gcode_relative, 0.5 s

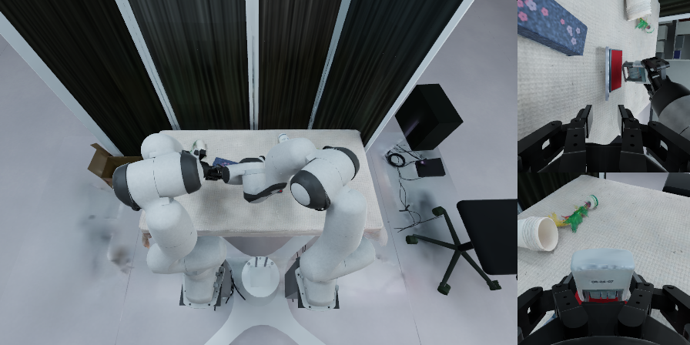R 444 -75 105, 36 -70 -62, -88 -48 2, 60. L 411 172 132, 4 -84 -55, 4 -55 84, 30. Camera -175 30 1255, 48 -1 -88, 2 -100 2

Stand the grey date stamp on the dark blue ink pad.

T1 G91 G1 X-0.5 Y0.1 Z-10.3 A0.0 B0.0 C0.0 S19.5
T2 G91 G1 X0.0 Y0.0 Z0.0 A0.0 B0.0 C0.0 S29.9
